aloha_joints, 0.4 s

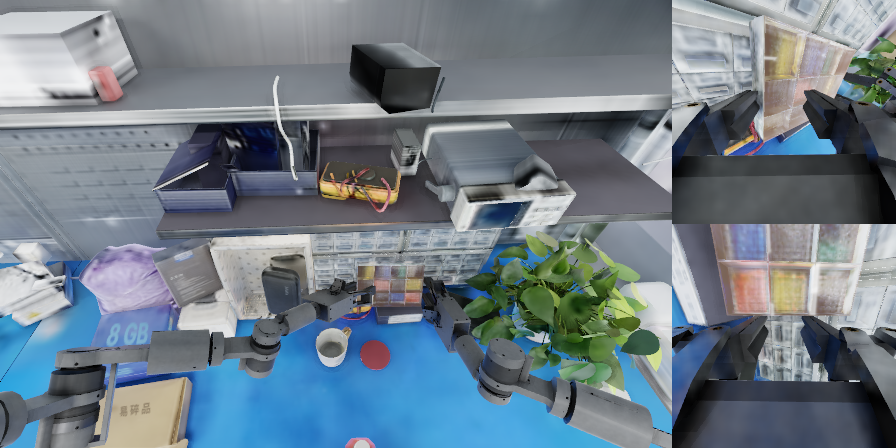R joints 112 -72 -137 -87 -35 55 -4, 632 -259 152, 91 9 -40, 40 -1 92, 39. L joints 54 93 -18 -57 35 28 -110, 628 -71 166, 62 -61 -48, -49 -79 37, 51. Torso joints 112. Base. Camera 104 4 926, 72 0 -70, -1 -100 -1
[0.937, 1.617, -0.318, -0.993, 0.603, 0.492, -1.925, 0.68, 1.949, -1.260, -2.399, -1.515, -0.616, 0.960, -0.070, 0.52, 0.112, 0.000, 0.000, 0.000]

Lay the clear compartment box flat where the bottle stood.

[0.933, 1.538, -0.280, -1.141, 0.435, 0.557, -1.845, 0.67, 1.965, -1.283, -2.383, -1.568, -0.509, 1.025, -0.175, 0.54, 0.112, 0.000, 0.000, 0.000]
